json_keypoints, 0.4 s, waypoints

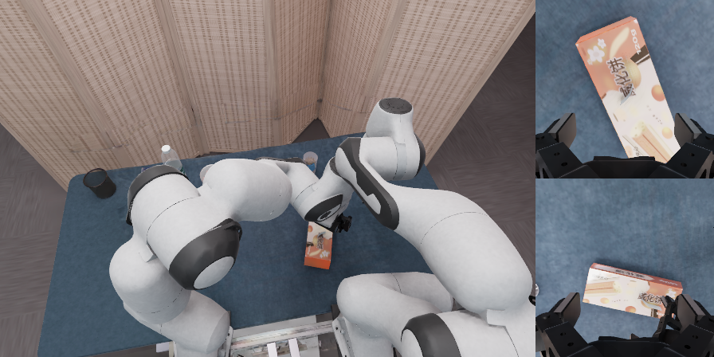R 326 -259 304, -2 -1 -100, -100 0 2, 85. L 284 -161 164, 2 -1 -100, 57 82 1, 85. Camera -165 37 1127, 55 -2 -83, -5 -100 -2
{"right": {"points": [328.1, -258.1, 424.1, 378.3, -259.4, 303.2, 273.4, -259.0, 305.2]}, "left": {"points": [281.6, -160.5, 283.5, 314.4, -118.3, 164.0, 254.2, -204.1, 163.1]}}

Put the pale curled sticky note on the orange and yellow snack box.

{"left": {"points": [276.6, -151.6, 288.2, 307.4, -108.6, 168.3, 246.3, -194.0, 168.0]}}
